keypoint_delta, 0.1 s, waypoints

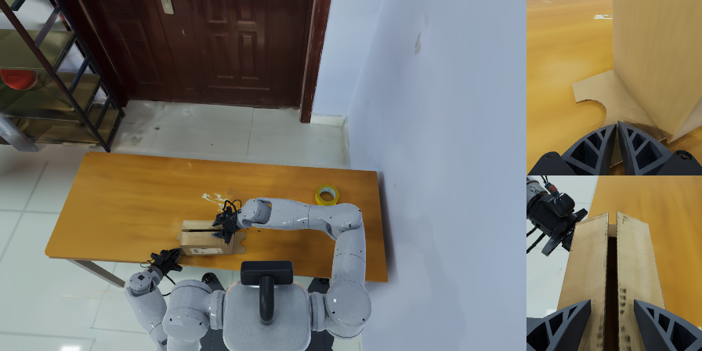R -209 1258 486, -74 67 0, -1 -1 100, 37. L -392 1412 449, 34 57 75, 91 0 -42, 11. Camera 1424, -1 86 51, 100 1 0

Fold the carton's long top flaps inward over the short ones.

R500509499499501505500502496 L500502498496501502504501498
